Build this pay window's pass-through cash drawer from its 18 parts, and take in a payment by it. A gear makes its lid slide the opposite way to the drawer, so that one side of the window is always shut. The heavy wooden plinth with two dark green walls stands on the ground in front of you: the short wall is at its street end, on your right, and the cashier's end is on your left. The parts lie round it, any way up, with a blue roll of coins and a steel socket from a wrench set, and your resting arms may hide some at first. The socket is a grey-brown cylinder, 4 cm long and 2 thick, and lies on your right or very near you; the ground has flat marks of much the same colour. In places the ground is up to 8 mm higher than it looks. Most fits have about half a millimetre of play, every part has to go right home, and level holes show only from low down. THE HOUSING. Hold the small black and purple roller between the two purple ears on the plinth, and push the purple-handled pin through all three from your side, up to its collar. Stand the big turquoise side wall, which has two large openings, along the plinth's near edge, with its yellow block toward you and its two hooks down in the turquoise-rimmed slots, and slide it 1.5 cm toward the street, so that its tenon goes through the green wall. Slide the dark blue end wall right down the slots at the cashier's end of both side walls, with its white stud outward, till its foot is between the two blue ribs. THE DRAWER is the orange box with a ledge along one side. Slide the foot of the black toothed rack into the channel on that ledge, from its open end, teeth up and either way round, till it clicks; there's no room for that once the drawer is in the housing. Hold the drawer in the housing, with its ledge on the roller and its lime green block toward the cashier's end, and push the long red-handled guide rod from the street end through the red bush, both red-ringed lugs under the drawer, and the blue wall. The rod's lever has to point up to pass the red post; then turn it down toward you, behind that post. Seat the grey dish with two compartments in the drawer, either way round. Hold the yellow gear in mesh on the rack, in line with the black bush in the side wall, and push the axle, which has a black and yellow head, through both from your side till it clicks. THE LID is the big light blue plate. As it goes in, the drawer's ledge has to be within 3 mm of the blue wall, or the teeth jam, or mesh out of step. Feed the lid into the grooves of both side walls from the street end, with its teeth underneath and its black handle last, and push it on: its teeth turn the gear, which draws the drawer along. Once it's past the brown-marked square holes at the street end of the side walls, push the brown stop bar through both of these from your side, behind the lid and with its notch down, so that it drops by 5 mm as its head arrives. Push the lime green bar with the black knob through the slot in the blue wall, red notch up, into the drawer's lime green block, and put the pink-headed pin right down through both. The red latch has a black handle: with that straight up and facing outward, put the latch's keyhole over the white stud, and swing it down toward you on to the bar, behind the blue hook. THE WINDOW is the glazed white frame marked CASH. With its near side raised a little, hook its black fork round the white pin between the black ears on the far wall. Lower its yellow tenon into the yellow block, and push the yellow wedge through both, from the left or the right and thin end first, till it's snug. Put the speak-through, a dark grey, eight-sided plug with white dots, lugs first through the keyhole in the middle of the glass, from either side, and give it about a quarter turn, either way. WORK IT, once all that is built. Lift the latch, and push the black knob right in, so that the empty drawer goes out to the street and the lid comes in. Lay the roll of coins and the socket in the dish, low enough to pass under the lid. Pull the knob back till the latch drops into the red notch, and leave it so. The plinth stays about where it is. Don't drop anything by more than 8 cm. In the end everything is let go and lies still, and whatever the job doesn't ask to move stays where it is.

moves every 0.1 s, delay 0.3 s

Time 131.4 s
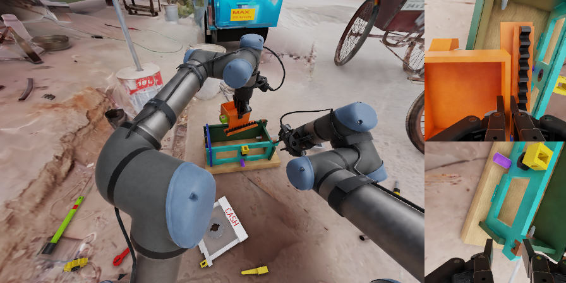C549 R573625357481587545461452578034 L531615390500600504534503406006

hold
L499499502
hold
hold
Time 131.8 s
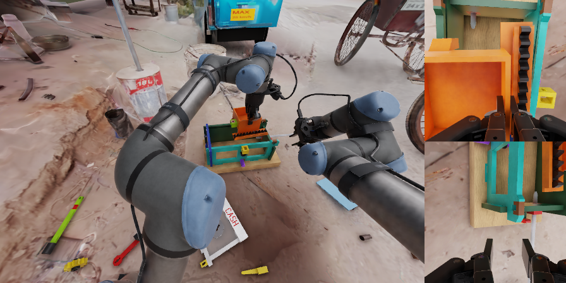C549 R584621359484588545488453588034 L540619386501600500519499402006

hold
hold
hold
hold
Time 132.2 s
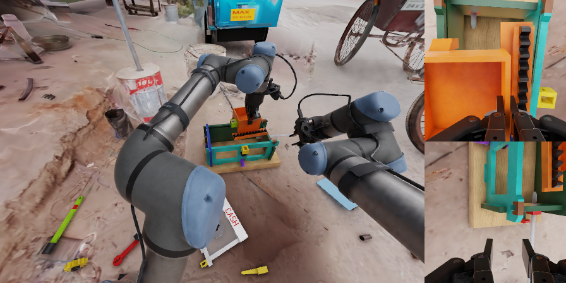C549 R584621359484588545488453588034 L540619386501600500519499402006

hold
R520493501498514505500 L508503495499504500494
R541486503496527510500 L516507491498508500494
R556480503495537514500 L515507491498507500494
R556480501495537514500 L507506495499503500494
R556480498495537514500 L501503499
R557479496496537513500 L501502499
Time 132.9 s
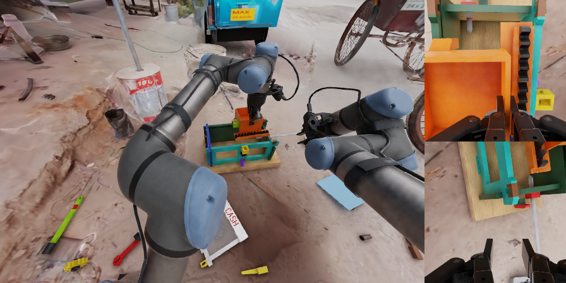C549 R593618360487588545510456589034 L543619385501600499514499401006

R557479493496536513500
R557479490497537513500
R556480488497537514500
R555480486498537514500
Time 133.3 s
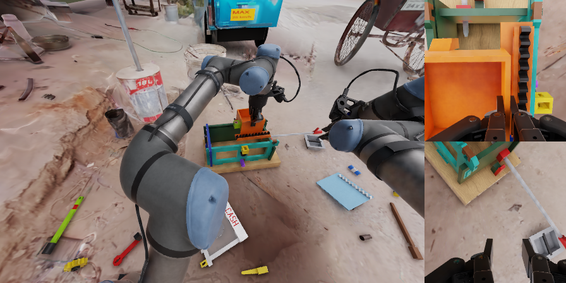C549 R614611359492589544557468575034 L544620384501600499512498401006

R549485498497536515500
R542491510496536516500
R531503535494535517500
R525512549493534518500
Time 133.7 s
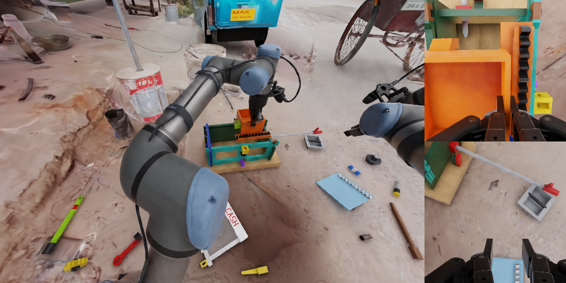C549 R635604355497590543590483540034 L544620384501600498512498401006

R521522559492534518500
R521526556492534518500
R521532555491534517500
R521535553491534516500
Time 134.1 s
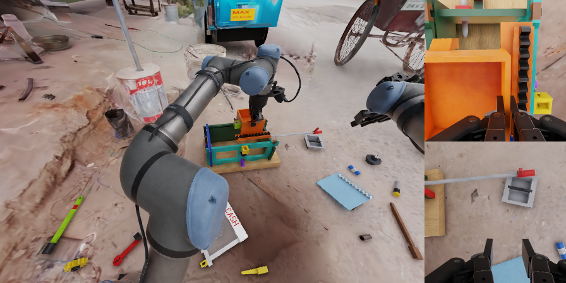C549 R646606367495593537600506497034 L544620384501600498512498401006

R520541551490535515500
R520544548490535515500
R519549545489535514500
R519552542489535514500
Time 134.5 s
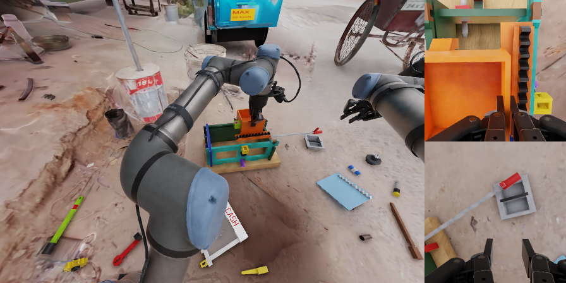C549 R654617388490595530585524454034 L544620384501600498512498401006

R517557538488536513500
R517559536488536513500
R514554528488531510500
R512548522490526508500
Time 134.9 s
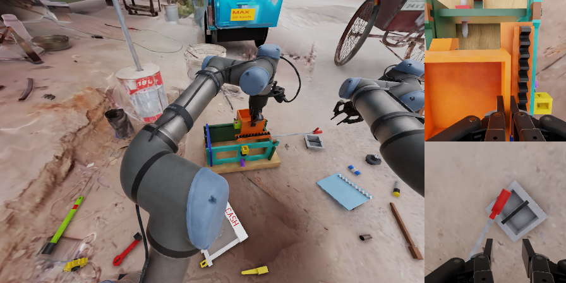C549 R660636404484596522551527418034 L544620384501600498512498401006

R506527511494514504500
R502511505498506502500
hold
hold
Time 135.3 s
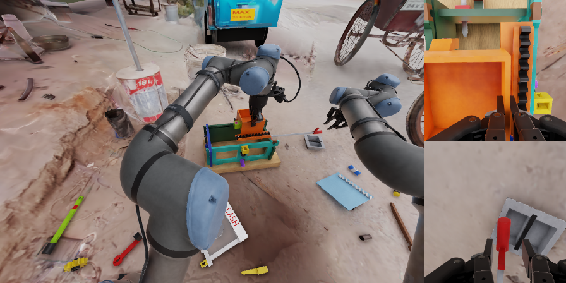C549 R665655414479597515514518403034 L544620384501600498512498401006

hold
hold
L499504500500500501494
L499508500501501502494
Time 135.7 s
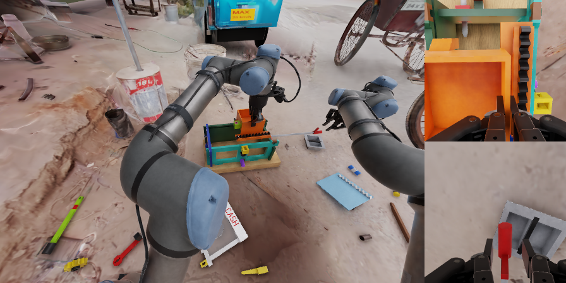C549 R665656415479597515511517402034 L544620384501600498512498401006

L499509501
L500509501
L500507501
L499510500
L499508500
L499508500
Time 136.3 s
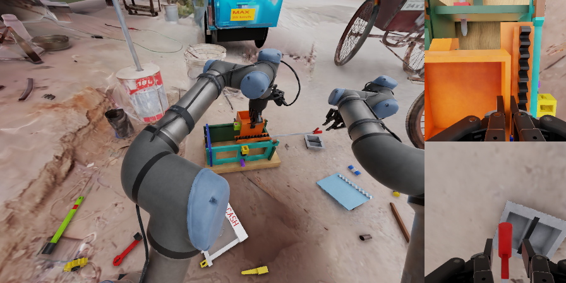C549 R665656415479597515511517402034 L544624384499600499512499401006

L500507500
L500508500
L500508500
L499508500
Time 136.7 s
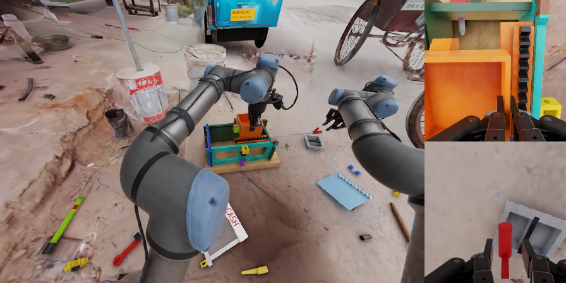C549 R665656415479597515511517402034 L544628384499600499512499401006

L499506500
L500505500
L500506501
L500508501
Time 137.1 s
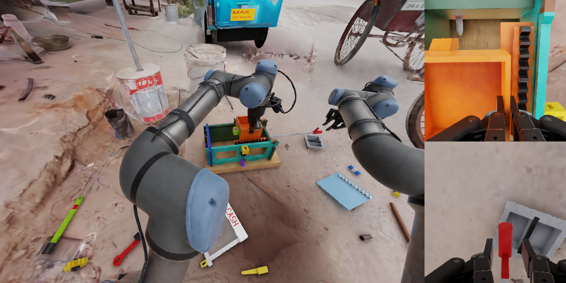C549 R665656415479597515511517402034 L544632384499600499511499401006

L500509500
L499509500
L499510500
L500509501
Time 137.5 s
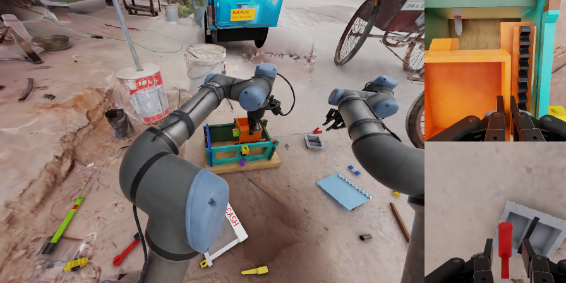C549 R665656415479597515511517402034 L544636384499600499511499401006

L500509501
L500509501
L499509500
L500509500
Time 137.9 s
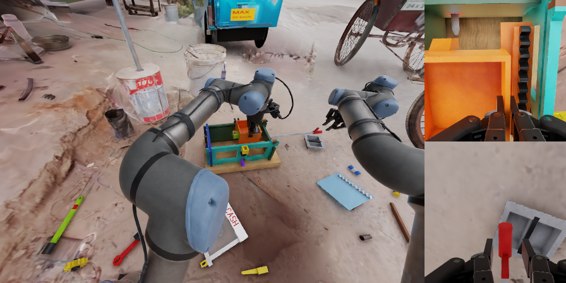C549 R665656415479597515511517402034 L544639384500600499511499401006

L499509500
L500510501
L500511500
L500511501
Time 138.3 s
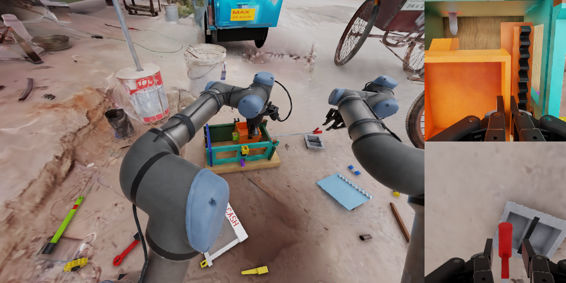C549 R665656415479597515511517402034 L544643384500600499512499401006

L499511500
L500511500
L500511500
L500511501
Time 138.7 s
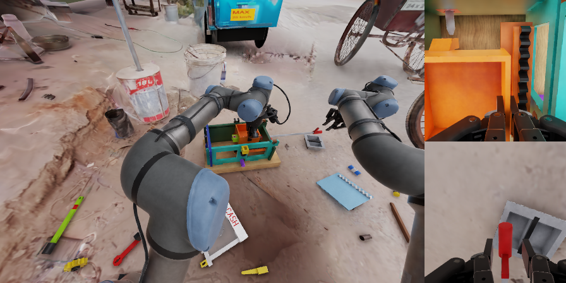C549 R665656415479597515511517402034 L544647384500600499512499401006

L500509500
L499506500
L500503500
L500502501
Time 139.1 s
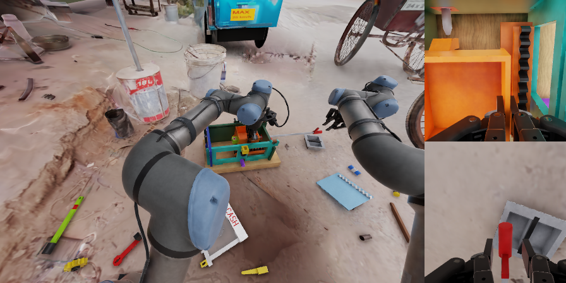C549 R665656415479597515511517402034 L544650384500600499511499401006

L500502501
hold
hold
hold
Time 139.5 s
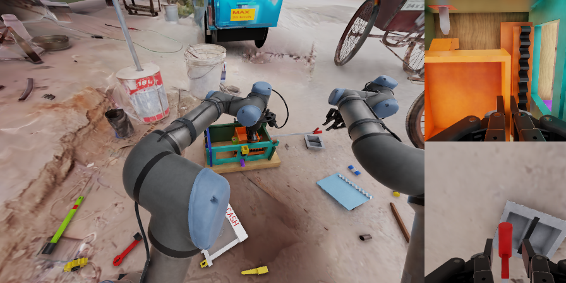C549 R665656415479597515511517402034 L544652384499600499511499401006

hold
R498510502498500500500
R495519504496500499500
R494523504496500499500
R494520503
R496518502
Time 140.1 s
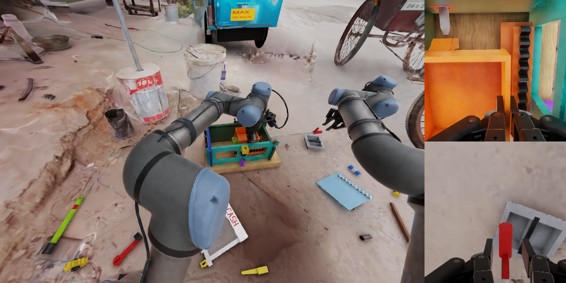C549 R665657415479597514511517402034 L544652384500600499511499401006

R495521502
R496519501
R497515500
R498510500
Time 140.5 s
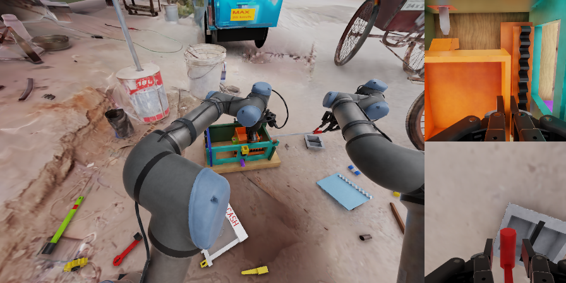C549 R664663416480597512511514402034 L544652384500600499511499401006

R498508500
R499506500500499501466
R499504500500499501466
R499504499500500501466
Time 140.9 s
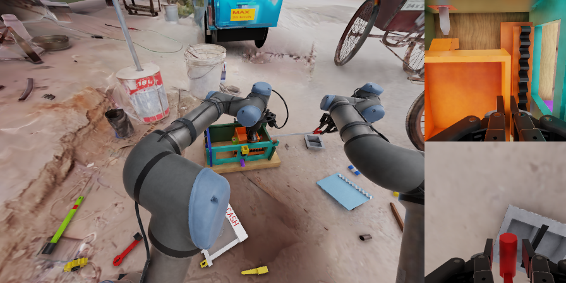C549 R663666417480597512511514402034 L544652384500600499511499401006

R500504499499500500480
R500503499499500500480
R500502499500500500480
R500502499
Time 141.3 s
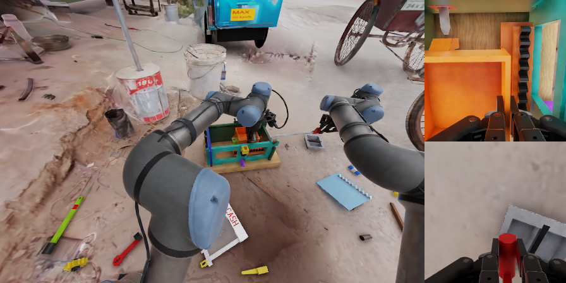C549 R663667417479597512511515402020 L544652384500600499511499401006

R500502500
R500500500
hold
hold
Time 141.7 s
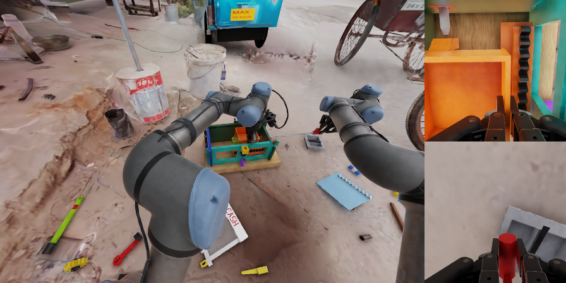C549 R663668417479597512511515402020 L544652384500600499511499401006

hold
R500496500502500499490
R500492499504500498490 L500500501
R500492499503500498490
R500494500
R500497501
hold
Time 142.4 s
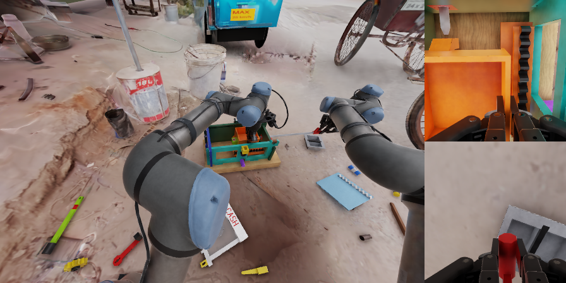C549 R663667416481597515511517402020 L544652384500600499511499401006

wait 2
R496500500
R493500500
R492500499
R495497500
R496497499
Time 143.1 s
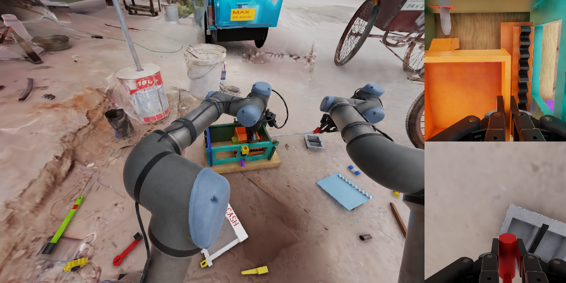C549 R662666416481597515511517402020 L544652384500600499511499401006

R496497500
R496497499
R496498500
R496498500
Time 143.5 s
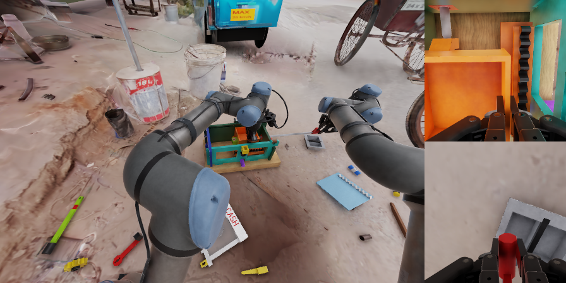C549 R660666416481597515511517402020 L544652384500600499511499401006

R496498500
R492497499
R489497499
R488497499
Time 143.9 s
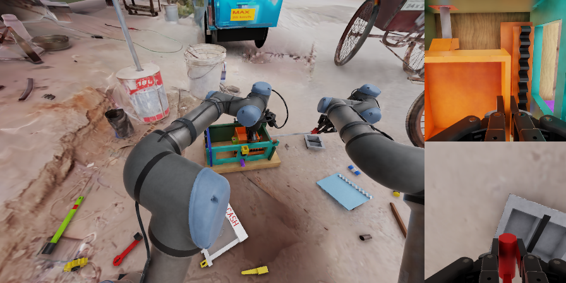C549 R659666416481597515511517402020 L544652384500600499511499401006

R489498499
R489498499
R489498499
R489497499
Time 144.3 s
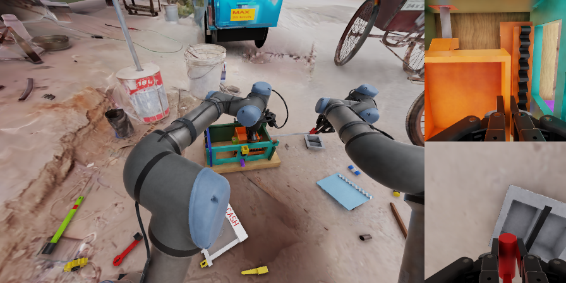C549 R656666415481597515511517402020 L544652384500600499511499401006

R488497499
R488497499
R491498499
R492498499
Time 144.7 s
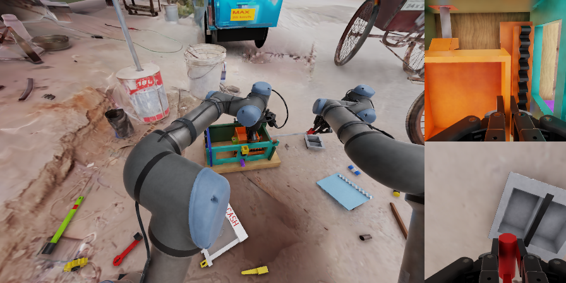C549 R652666415481597515511517402020 L544652384500600499511499401006

R491498499
R489497499
R489497499
R489498499
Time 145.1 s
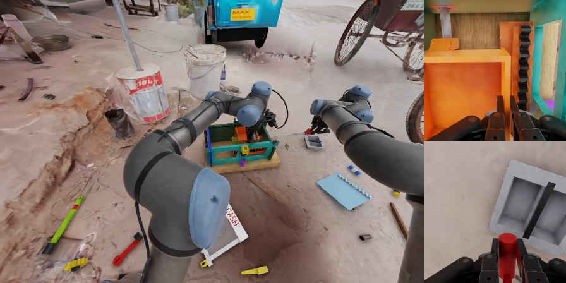C549 R648666415481597515511517402020 L544652384500600499511499401006

R489498499
R489498499
R488497499
R488497499
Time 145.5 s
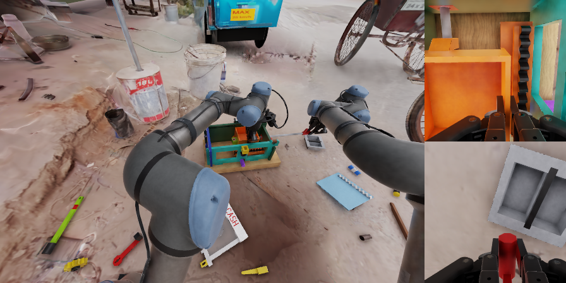C549 R644666414481597515511517402020 L544652384500600499511499401006

R490498499
R491498499
R491498499
R488498499
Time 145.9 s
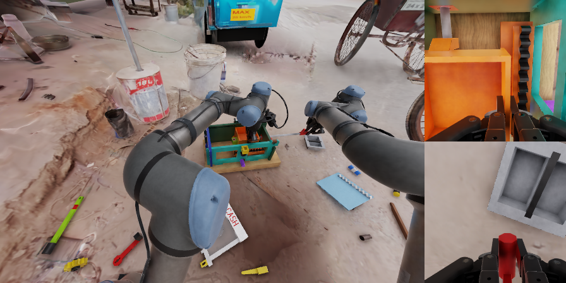C549 R640666414481597515511517402020 L544652384500600499511499401006

R489498499
R488498499
R488498499
R488498499
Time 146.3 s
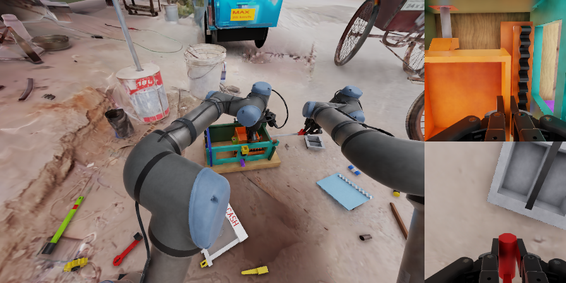C549 R637666413481597515511517402020 L544652384500600499511499401007

R488498499
R488498499
R490498499
R493498499
